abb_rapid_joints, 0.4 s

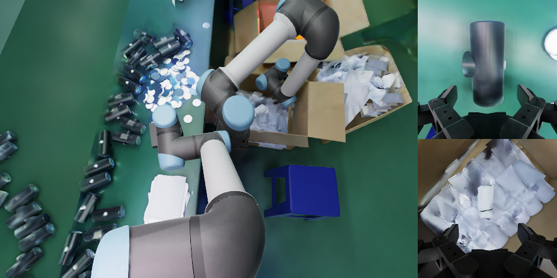R joints -318 -21 117 -186 -90 3, -252 -657 -302, 0 -1 -100, -63 78 0, 85. L joints -257 -74 125 -140 -90 -92, 237 -172 43, 0 0 -100, 26 -97 0, 85. Camera 84 91 928, 2 -31 -95, -100 -7 0
T_ROB_R: MoveAbsJ [-317.8,-21.1,116.9,-185.9,-89.7,3.0], vmax, fine, tool0;
T_ROB_R: g_MoveTo 84.9;
T_ROB_L: MoveAbsJ [-256.7,-74.4,124.6,-140.2,-90.0,-91.9], vmax, fine, tool0;
T_ROB_L: g_MoveTo 84.5;

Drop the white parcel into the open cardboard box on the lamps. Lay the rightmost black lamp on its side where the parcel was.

T_ROB_R: MoveAbsJ [-317.9,-26.6,119.9,-183.4,-89.7,3.0], vmax, fine, tool0;
T_ROB_R: g_MoveTo 85.0;
T_ROB_L: MoveAbsJ [-256.6,-78.9,122.8,-134.0,-90.0,-91.9], vmax, fine, tool0;
T_ROB_L: g_MoveTo 85.0;
